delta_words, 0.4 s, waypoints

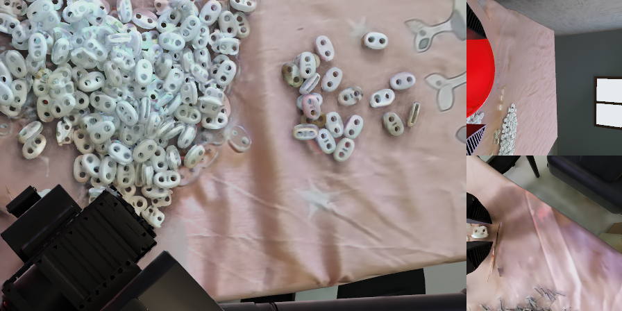R 18 843 -63, -1 100 0, -67 -1 74, 20. L -286 616 -1, 1 26 97, 100 -1 -1, 94. Camera 858, 19 98 1, 98 -19 0

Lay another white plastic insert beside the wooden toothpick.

R right 5 up 34 away 1 tipaway 0 open 9
